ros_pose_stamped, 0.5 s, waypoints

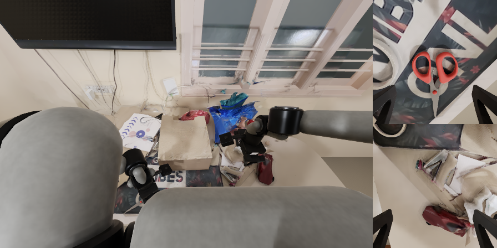R 336 -172 223, -4 2 -100, 100 1 -4, 89. L 253 210 73, -1 0 -100, -84 -54 1, 82. Base. Camera 63 61 676, 70 -2 -72, -1 -100 1
right_pose: {position: {x: 0.3363, y: -0.1717, z: 0.2226}, orientation: {x: -0.703, y: -0.711, z: 0.008, w: 0.019}}
right_gripper: {position: 0.0890}
left_pose: {position: {x: 0.2534, y: 0.2100, z: 0.0728}, orientation: {x: 0.876, y: -0.482, z: -0.005, w: 0.003}}
left_gripper: {position: 0.0823}
base: {forward: 0.0000, left: 0.0000, turn_left: 0.000}

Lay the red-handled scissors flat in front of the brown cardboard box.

left_pose: {position: {x: 0.2505, y: 0.2106, z: 0.0266}, orientation: {x: 0.882, y: -0.471, z: -0.002, w: -0.003}}
left_gripper: {position: 0.0825}
